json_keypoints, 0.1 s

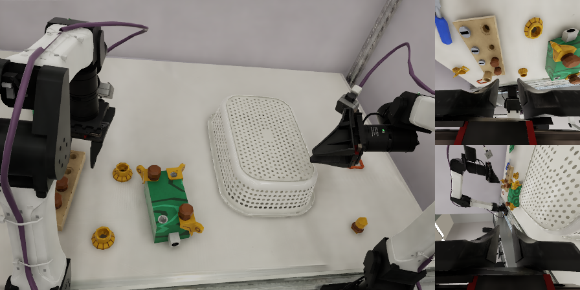R 240 -202 188, 23 94 -26, 18 -30 -94, 31. L 281 265 118, -2 -1 -100, -21 -98 1, 46. Camera -249 190 731, 66 -24 -71, -15 -97 19
{"right": {"points": [212.9, -314.2, 218.8, 235.5, -193.9, 211.4, 244.7, -209.2, 163.9]}, "left": {"points": [283.4, 266.0, 237.8, 274.3, 232.8, 118.2, 288.3, 297.2, 117.5]}}

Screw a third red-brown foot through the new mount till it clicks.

{"right": {"points": [212.7, -314.1, 218.6, 235.3, -193.8, 211.3, 244.5, -209.1, 163.6]}, "left": {"points": [286.1, 305.5, 208.0, 284.4, 272.9, 87.8, 295.6, 338.4, 88.2]}}
